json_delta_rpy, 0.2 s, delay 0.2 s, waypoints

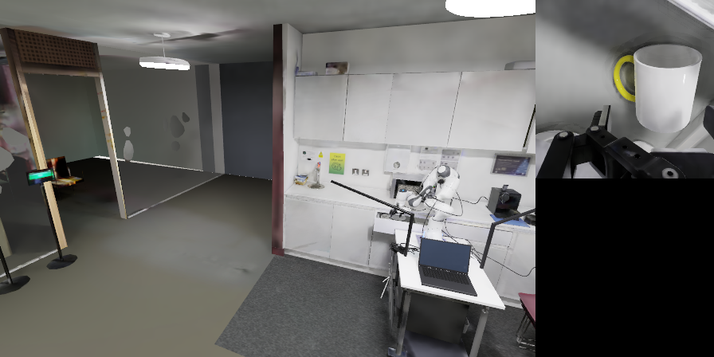R 267 298 -73, 22 7 -97, -45 89 -4, 88. Camera -2589 581 1160, 88 36 -30, 37 -93 0

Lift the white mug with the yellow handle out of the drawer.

{"arm": {"position": {"x": 3.3, "y": 25.2, "z": -6.4}, "rotation": {"roll": 0.4, "pitch": 2.8, "yaw": 2.8}}}
